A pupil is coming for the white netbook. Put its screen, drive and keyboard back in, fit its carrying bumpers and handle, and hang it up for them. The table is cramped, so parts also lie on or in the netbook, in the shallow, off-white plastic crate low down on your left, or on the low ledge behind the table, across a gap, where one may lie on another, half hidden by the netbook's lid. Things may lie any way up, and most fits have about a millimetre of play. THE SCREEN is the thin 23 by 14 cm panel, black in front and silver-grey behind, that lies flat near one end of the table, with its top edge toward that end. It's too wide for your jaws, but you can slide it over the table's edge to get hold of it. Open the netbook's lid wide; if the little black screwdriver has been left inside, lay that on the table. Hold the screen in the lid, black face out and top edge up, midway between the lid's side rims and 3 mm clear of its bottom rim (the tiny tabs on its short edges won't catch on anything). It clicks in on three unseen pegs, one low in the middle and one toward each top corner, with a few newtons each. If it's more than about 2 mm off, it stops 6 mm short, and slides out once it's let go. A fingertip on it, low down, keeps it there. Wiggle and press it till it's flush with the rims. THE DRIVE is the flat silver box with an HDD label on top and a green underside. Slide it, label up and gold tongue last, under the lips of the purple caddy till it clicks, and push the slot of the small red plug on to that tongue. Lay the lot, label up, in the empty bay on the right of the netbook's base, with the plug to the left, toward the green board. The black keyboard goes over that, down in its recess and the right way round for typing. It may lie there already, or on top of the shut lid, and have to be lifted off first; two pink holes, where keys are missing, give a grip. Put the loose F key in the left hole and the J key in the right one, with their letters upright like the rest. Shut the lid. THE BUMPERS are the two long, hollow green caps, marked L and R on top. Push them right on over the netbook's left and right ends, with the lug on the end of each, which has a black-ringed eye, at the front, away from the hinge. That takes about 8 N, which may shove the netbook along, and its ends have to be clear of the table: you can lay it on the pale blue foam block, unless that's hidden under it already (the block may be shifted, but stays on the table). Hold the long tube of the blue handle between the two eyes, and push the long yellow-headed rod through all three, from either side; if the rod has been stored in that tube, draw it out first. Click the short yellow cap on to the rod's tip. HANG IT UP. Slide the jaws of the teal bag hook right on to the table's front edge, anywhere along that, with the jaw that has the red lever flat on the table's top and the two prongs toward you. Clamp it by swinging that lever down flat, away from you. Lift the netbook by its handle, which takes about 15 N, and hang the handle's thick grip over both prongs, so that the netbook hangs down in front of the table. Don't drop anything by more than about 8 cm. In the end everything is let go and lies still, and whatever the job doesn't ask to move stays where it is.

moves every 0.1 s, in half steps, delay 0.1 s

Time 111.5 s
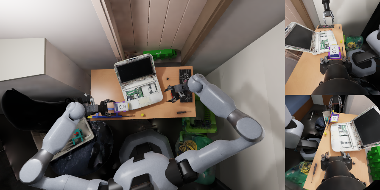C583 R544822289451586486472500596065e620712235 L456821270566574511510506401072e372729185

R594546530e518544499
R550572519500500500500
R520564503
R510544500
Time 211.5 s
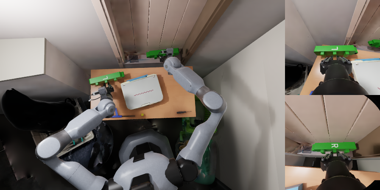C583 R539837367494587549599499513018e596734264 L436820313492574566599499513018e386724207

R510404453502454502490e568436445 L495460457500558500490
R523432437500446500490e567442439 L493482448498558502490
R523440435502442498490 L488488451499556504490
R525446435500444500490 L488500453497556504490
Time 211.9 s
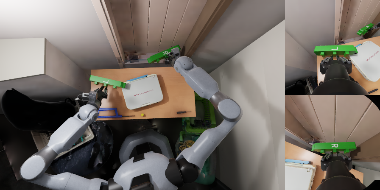C583 R541823357478587545589500545018e606724255 L437815305518575564596499474018e376720191

R523444435500444502490 L493502460499558504490
R518454440502444502490e526458458 L500506465501556504490
R518468442502444502490e511456469 L510510465502556502490
R520492441500444498490 L522516465500556502490
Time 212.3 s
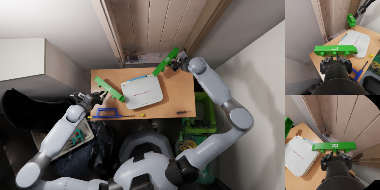C583 R544814340458586528557501582018e615719245 L440817293546576547572500430018e374719185

R515504446502444498490 L528522468501556504490
R513512445502444500490 L542538469502558502490
R513514445500444500490 L548556468500556502490
R513516445500444500490 L538560482498536500490
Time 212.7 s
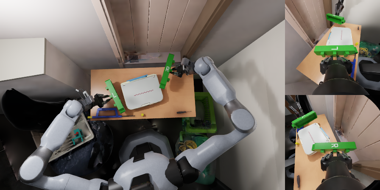C583 R546816327450586509518501598018e615717245 L449824285560576525536501407018e377719192

R511516445500444498490 L527554498498516500490
R507522446500444498490 L511536504
R501528445500444500490 L509518506e500518510
R488550463500468500490 L503506507e498512502
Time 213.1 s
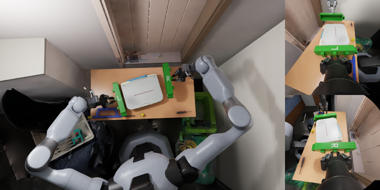C583 R547820315450586490481501598018e612717247 L453831284562576519529500404018e380722200

R474568483502490500490 L503500505
R475556490 L499496506
R483534493 L499496506
R491512503 L499496506
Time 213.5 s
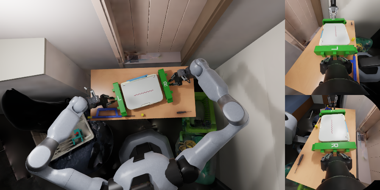C583 R544831311451586485472501596018e609720251 L453832284562576519529500404018e380724200

R495502503 L499496504
R497496506 L501496504
R497496506 L501498504
R499496504
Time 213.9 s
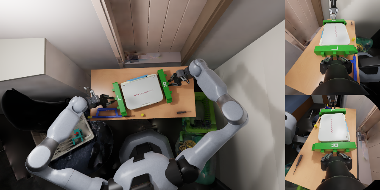C583 R543832311451586485472501596018e609720252 L453832285562576519530500404018e380724200

R499498504
R499498504
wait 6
R495500495 L508500499
R490500490 L516500499500502498490
R486500487498500498490 L521500497
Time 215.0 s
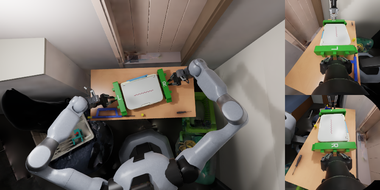C583 R542832311451586486472500596018e609720252 L454832286562576520530501405018e380724200

R488502488 L518502499
R485502491 L516500501
R485502491 L516500501
R485500491 L518500501
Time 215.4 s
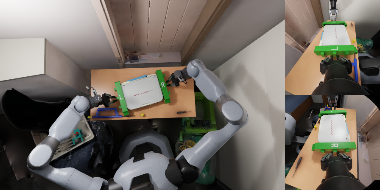C583 R540832310452587486472500596018e608719252 L457832286562576520529501404018e381724202

R481498491 L520500501
R479498490 L520498501
R479496492 L518498501
R481496493 L518496501
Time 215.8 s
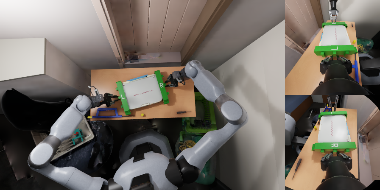C583 R537832309453587486472500596018e608719253 L460832287562576519529501404018e382724203

R481494493497500504490 L518494501
R485494493 L514494500
R487494496 L516494501501502496490
R485492495 L516492501
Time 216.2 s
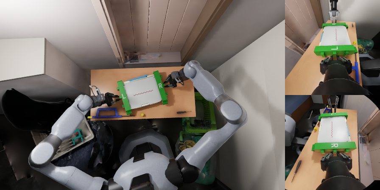C583 R536832308452586485472501596018e607719253 L461831287562576519529500404018e383724204

R483492495499498504490 L518490501
R483492493 L518488501503502496490
R481490495499500506490 L518488503
R479490492 L520486503503502494490
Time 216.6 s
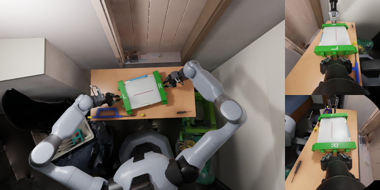C583 R535832308452586485472501596018e607719253 L462831287563576519529500404018e383724204

R477488490497498506490 L522484504503502494490
R473488489497498506490 L524482504503502494490
R469486489499498508490 L525480506503502492490
R468486486499498508490 L526480504503502492490
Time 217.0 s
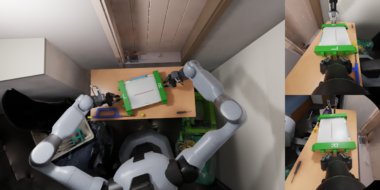C583 R535832308451586485472501596018e607719253 L463831288563575519529500404018e383724204

R466484484497498508490 L524482504503502494490
R464482484496498510490 L524482504503502494490
R464482484496496510490 L524482502501502494490
R500500500500500500490 L500500500500500500490
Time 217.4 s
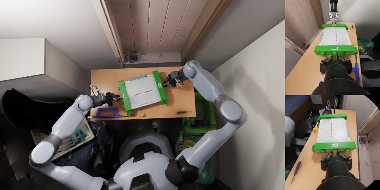C583 R534832308451586486473501596018e607719253 L462831288563575520530500405018e383725204

R500500500
hold
R496498497
R496498497
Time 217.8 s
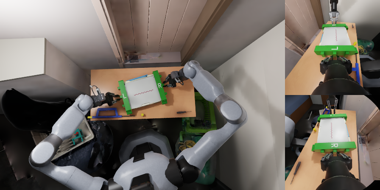C583 R535832308451586486473501596018e607719253 L463831288563575520530500405018e383725204

R496498497
R496498497
R496498497
R496498497
R490496496499500504490 L508494501
R487494496 L514490502501500496490
R481492495497500506490 L517486505501500494490
R475488492497500508490 L523484506501500492490
R471486491499500508490 L527480507503500492490
R465484490499498508490 L531476507504502490490
R462482485496498510490 L532478505504502490490
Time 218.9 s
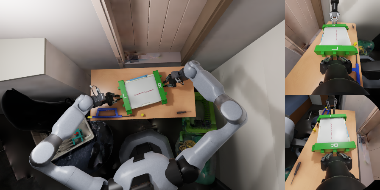C583 R535832309450586486475501597018e607719253 L463832288564574521531500405018e382725204

R456480484496496511490 L532478505503502492490
R458480485498496512490 L528480503503504494490
R460480485498496510490 L524484500501504496490
R460480483498496510490 L522484500
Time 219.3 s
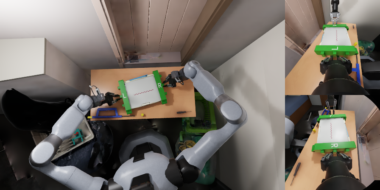C583 R534832309450585486475501597018e607719253 L462832289564574521531500405018e382725204

R464482486499496508490 L522486500
R470486487499496508490 L520488499
R473488489499496506490 L519490497502504498490
R473488489499496506490 L517490497
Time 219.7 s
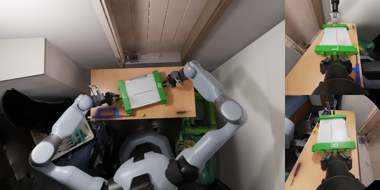C583 R534832308450585486475501597018e607719253 L462832289564574521531500405018e382725204

R477490490499496506490 L515492496
R481492491 L513494496
R485494493500496502490 L511496496500502500490
R487494494 L511496496
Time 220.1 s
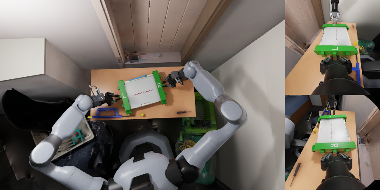C583 R534832308450585486475501597018e607719253 L462832289563575521531501405018e382725204

R491496494 L511496496
R495498495 L513496496
R499500496500498500490 L513496496
R499502496 L511496496
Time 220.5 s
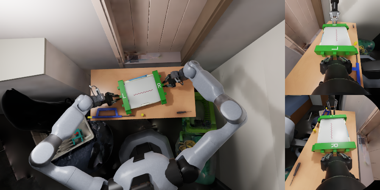C583 R534832308450585486474501596018e607719253 L462832288563575521531501405018e382725204

R499500496 L511496498
R497500495 L511496498
R497500495 L511496498
R497500495 L509496497
R497500495 L509496497
R497500495 L509496497
R497500495 L509496497
R497500495 L509496497
R497500495 L509496497
R497500495 L509496497
R496500497 L509496497
R496500497 L509496497
R496500497 L509496497
R498500498 L509498497
R500502498 L507498497
R500502498500500500517 L507498497500502500517
R500502498500500500517 L507498497500502500517
R500502498500500500515 L505498497500502500515
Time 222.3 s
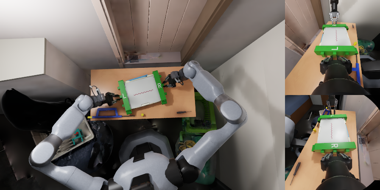C583 R533832308450585486473500596029e607719253 L464831288564574520529501404029e383725204

R502504498498500498505 L496504499498500500505
R502504498 L496504499
R504504499 L496504501
R504504499 L496504499
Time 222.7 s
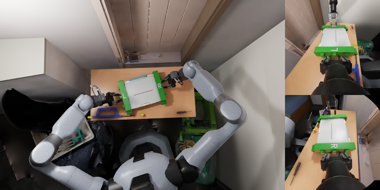C583 R533832308451586486473501596033e607719253 L464831288564574520529500404034e383724204

R502502498 L496504499
L496502499
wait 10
R504490501 L492480499
R506478501 L485458495
R488450498503502505500 L454434482501504504500
R471430491503506509500 L429426465501508506500
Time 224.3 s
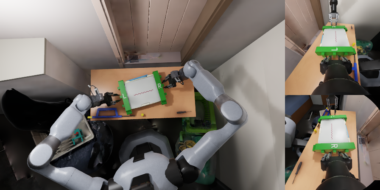C583 R534828308450586486474501597034e608717252 L459825285563575518528500404034e380722199

R433442462500506512500 L401454452501510508500
R397458436498504514500 L389488440500512510500
R378478418496502513500 L382508433498512512500
R385492423496504511500 L381504435498512510500e471510430
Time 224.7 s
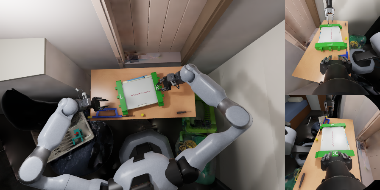C583 R520820300444582488479500598034e611716248 L440820275560579513520501402034e376718187

R386500421496504511500e496516511 L381502437500512510500e473516430
R385500423498504510500e491518517 L381502439500512510500
R383494425498504512500 L385502440500512510500
R381490425500504512500 L383506439500512510500
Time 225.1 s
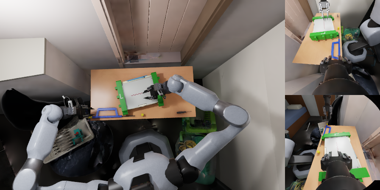C583 R494819285437577490485500599034e608717252 L413821259553584505508501400034e371720174

R382488431500504512500 L420534460499508506500
R382484431500502512500 L454562482499504504500
R386498432500504512500 L486562489
R389512426500504512500e441532549 L497544493
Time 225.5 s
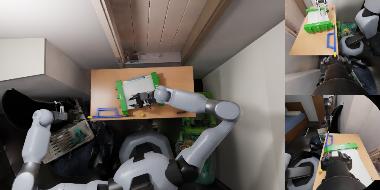C583 R470817273430571494490498599034e598720260 L401831253551586503504501400034e370722171

R394530421498502510500e430544553 L502518500
R394538423496504510500 L502506500
R402548430496506510500
R410554436496506510500
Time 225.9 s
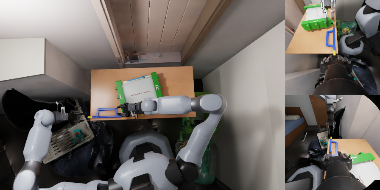C583 R451823261426567496493498600034e586726268 L401833253551586503504500400034e370723172

R444552458497504506500
R473546479497504504500
R489530502
R498520500
